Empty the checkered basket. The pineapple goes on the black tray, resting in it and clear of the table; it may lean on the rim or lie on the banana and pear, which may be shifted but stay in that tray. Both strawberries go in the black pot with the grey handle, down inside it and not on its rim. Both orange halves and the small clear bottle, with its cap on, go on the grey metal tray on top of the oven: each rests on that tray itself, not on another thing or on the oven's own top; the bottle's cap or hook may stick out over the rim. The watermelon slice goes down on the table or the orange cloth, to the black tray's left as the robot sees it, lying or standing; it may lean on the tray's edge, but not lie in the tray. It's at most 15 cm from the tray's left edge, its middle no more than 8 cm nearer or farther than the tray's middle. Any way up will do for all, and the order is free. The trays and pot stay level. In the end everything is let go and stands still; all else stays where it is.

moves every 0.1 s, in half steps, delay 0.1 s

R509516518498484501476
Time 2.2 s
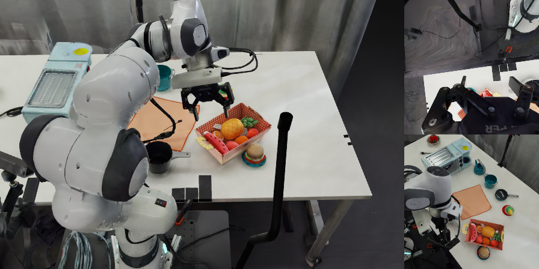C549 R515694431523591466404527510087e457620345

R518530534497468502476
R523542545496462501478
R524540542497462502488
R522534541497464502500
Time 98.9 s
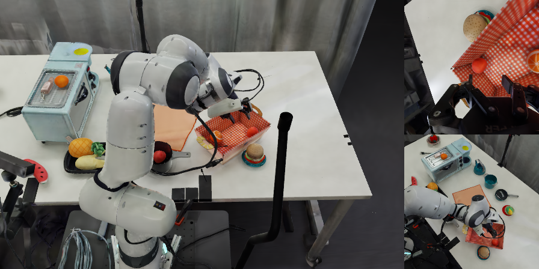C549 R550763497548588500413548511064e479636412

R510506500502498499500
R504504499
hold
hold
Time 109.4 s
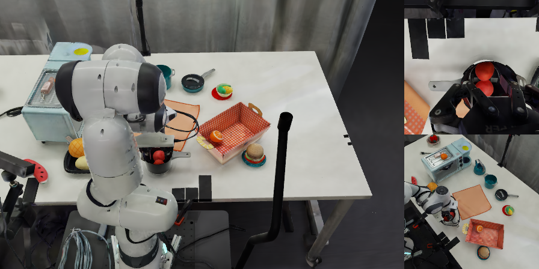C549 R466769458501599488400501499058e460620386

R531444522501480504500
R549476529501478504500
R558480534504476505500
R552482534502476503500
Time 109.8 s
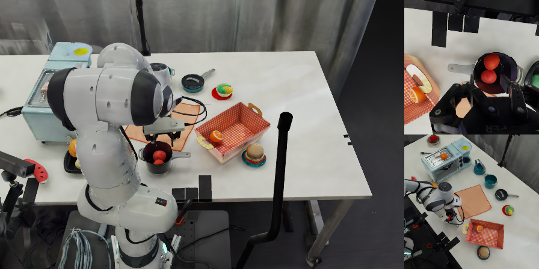C549 R476759465500600491402499480058e461619380

R554490532502480503500
R556492536501480502500
R563496538502480503500
R539498523501488502500
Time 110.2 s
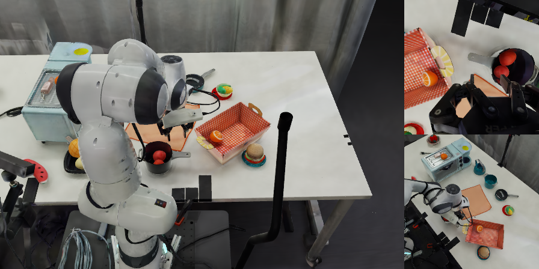C549 R487757471501600493406498467058e463620384

R538500524501488502500
R545500531501484502500
R568502542502484503500
R545504527500488503500
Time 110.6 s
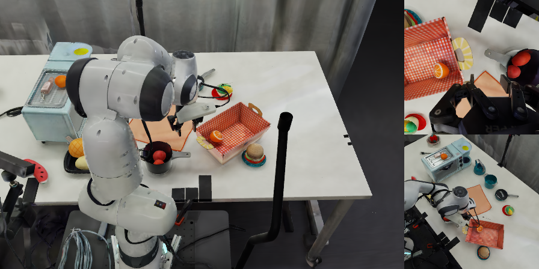C549 R497757477500600494410498457058e466621388

R535504524500488503500
R543500531502484503500
R566504539502484503500
R545506527501490502500
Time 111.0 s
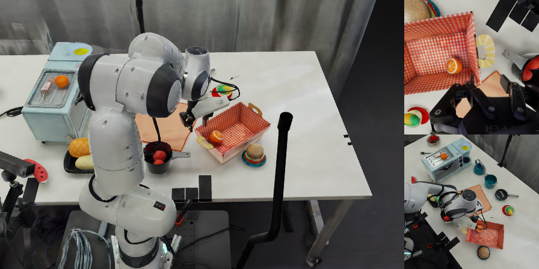C549 R509757483500600495415497447058e470624395

R535506527501488502500
R537506527502484503500
R553510531502486503500
R541512525500490503500
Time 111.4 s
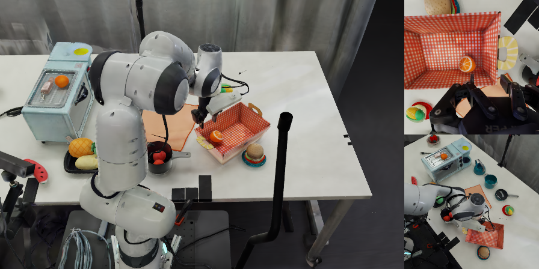C549 R517758488499600496421497439058e474627400

R517506517501494502500
R514506512501490502500
R517512510502488503500
R518516514502490503500
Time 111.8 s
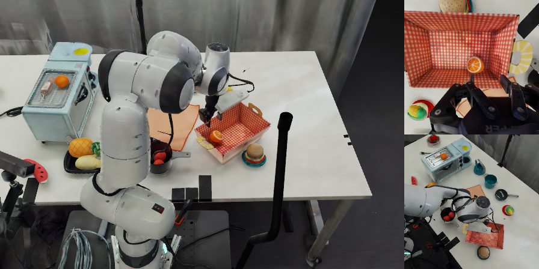C549 R520759490499600497425497434058e476629403

R512514513501492502500
R508510511501492502500
R509508508501492502500
R513510508501492502500
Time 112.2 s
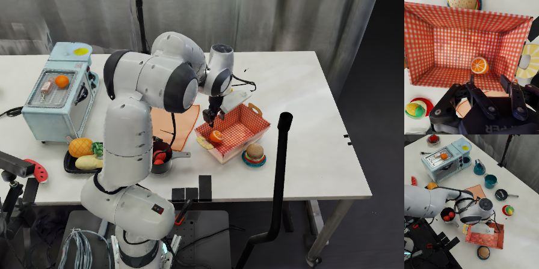C549 R523761492498600497429497430058e478631405

R512510509501494502500
R504506509
R501504504
hold
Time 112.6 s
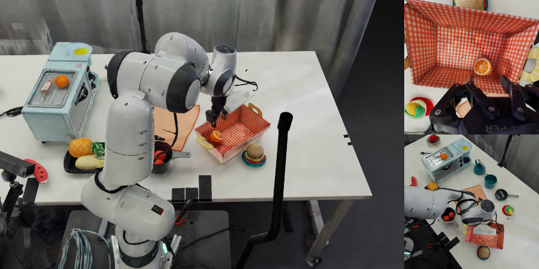C549 R524762493498600498431497428058e479632406

hold
hold
hold
hold
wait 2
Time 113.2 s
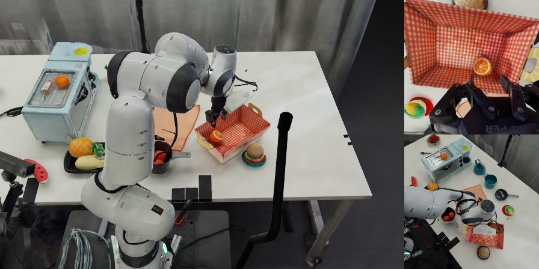C549 R524762493497600498431497428058e480632407

hold
R500530500498496504511
R500558500496492508511
R498574501496494508509
R501558504
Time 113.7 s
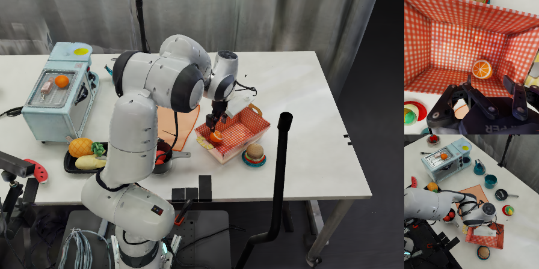C549 R524774493493600495434492425069e482636411

R496538501
R497526500
R497526500
R497522500
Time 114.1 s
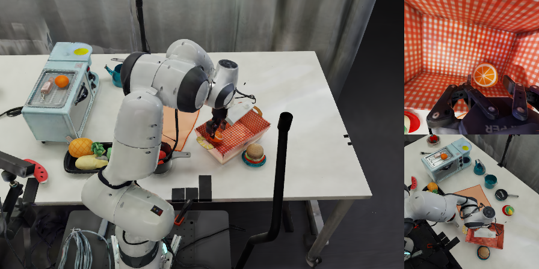C549 R523780493493600495434492425069e485639414

R497520500
R499516498
R497514500
R497514500
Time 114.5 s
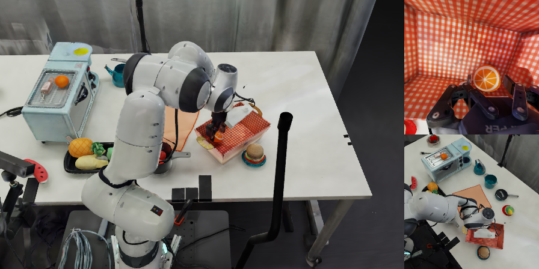C549 R523784492493600495434492425069e485641416

R498514501
R500514500
R500508500
hold
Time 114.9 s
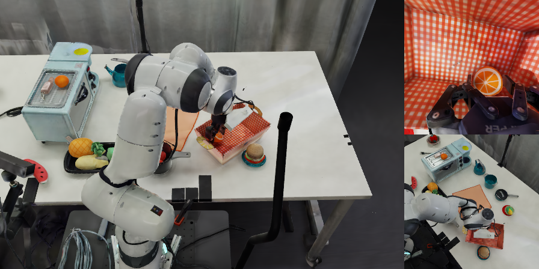C549 R523786492493600495434492425069e486642417

hold
hold
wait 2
R500498500498498501460
R500498500498498501460
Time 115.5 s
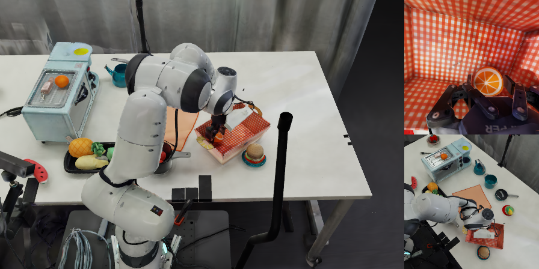C549 R523786492493600495435491425062e486643417

R500498500500500500460
R500500500500500500460
R499500498500500500460
R499500498500500500460
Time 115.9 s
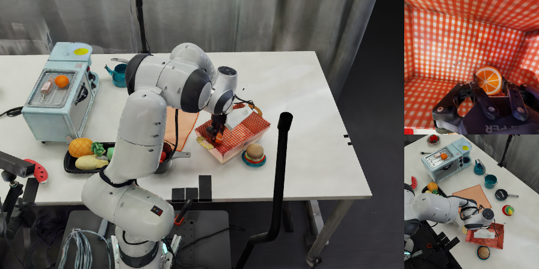C549 R523786493493600495434492425047e485641416

R500460500500500500460
R502418503
R492382503499506498490
R483384500499512498490
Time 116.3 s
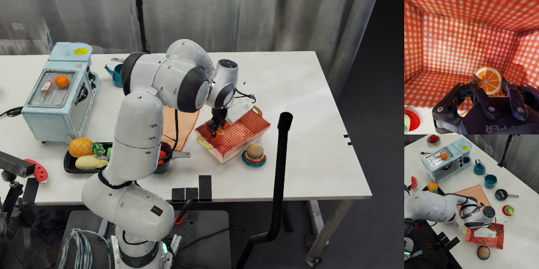C549 R523771493493600496433492426047e482637411

R461404501499514498490
R450414502499516498490
R441438504499516498490
R438460503500512500490
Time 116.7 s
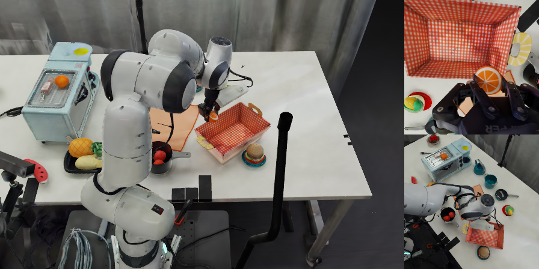C549 R513752494493600496425492435047e476628402

R441474504502510499490
R462480503502508499490
R457482502502508499490
R445488503499508498490
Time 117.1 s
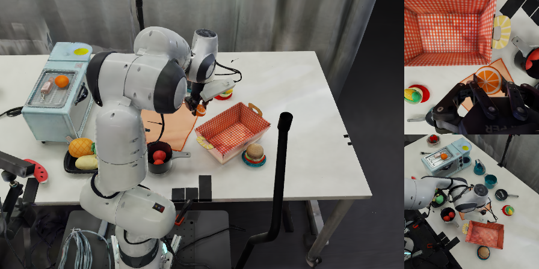C549 R503748495493600497421493440047e471625398

R426486507499508498490
R449488505502506499490
R460492502500508500490
R449494505500510500490
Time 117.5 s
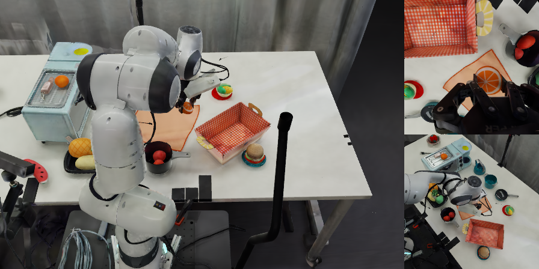C549 R491746496493600497417493444047e467624395

R424488509502510499490
R447490502500506497490
R457492502500506497490
R448494506500510500490
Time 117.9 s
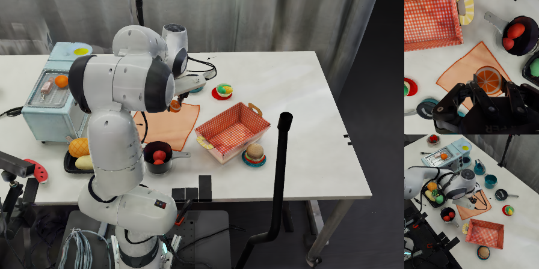C549 R477744497494600498414493450047e464623393

R427490509500510500490
R449490505502506499490
R457492502502506499490
R446492505500510500490
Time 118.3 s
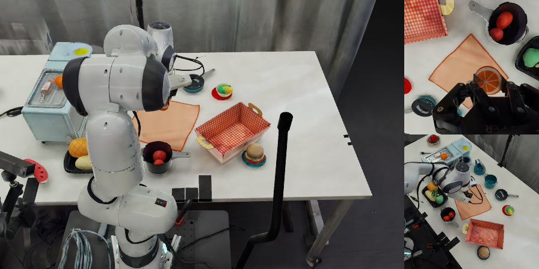C549 R465742498494600498411494455047e462622393

R426490507499510498490
R448490506499506498490
R458492506500508497490
R448492506502510499490
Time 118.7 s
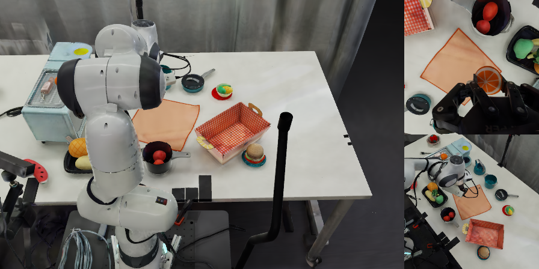C549 R453741499494600498408494461047e459622392

R426490507502508499490
R449492505502506499490
R460492507502508499490
R449490508499510498490
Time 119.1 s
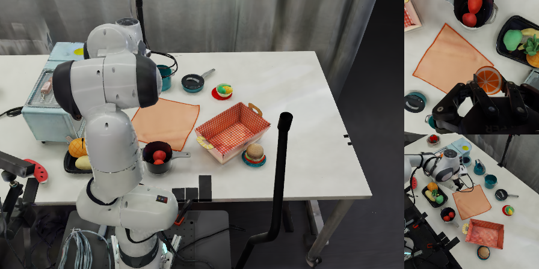C549 R443740500494600499406494466047e457622393

R424488509499510498490
R449494508499506498490
R459496508502506499490
R447494509502510499490
